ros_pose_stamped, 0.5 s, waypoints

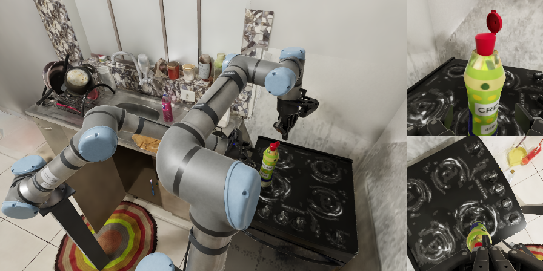R 605 -491 1036, -6 -17 -98, -96 27 1, 0. L 599 -416 873, 49 -78 -38, -85 -53 0, 88. Camera -116 -616 1628, 62 43 -66, 57 -82 0
right_pose: {position: {x: 0.6048, y: -0.4906, z: 1.0359}, orientation: {x: 0.604, y: -0.792, z: 0.051, w: 0.074}}
right_gripper: {position: 0.0000}
left_pose: {position: {x: 0.5989, y: -0.4160, z: 0.8727}, orientation: {x: 0.726, y: -0.402, z: 0.489, w: 0.269}}
left_gripper: {position: 0.0876}

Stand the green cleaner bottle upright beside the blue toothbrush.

right_pose: {position: {x: 0.6032, y: -0.4873, z: 1.0131}, orientation: {x: 0.585, y: -0.806, z: 0.049, w: 0.073}}
left_pose: {position: {x: 0.6104, y: -0.4381, z: 0.8700}, orientation: {x: 0.726, y: -0.402, z: 0.489, w: 0.270}}
